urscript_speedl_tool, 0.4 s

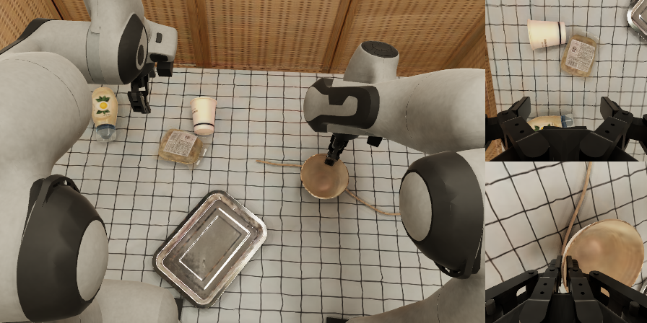R 218 957 409, -11 96 -26, -37 -28 -88, 5. L -208 804 500, 0 100 0, -4 0 -100, 85. Camera 1025, 0 92 38, 100 0 0

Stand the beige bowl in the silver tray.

speedl(in_tool([-0.001, 0.004, -0.017, 0.00, 0.00, 0.00]), a=5) # right
rq_move(255) # right
speedl(in_tool([0.000, 0.000, 0.000, 0.00, 0.00, 0.00]), a=5) # left
rq_move(0) # left
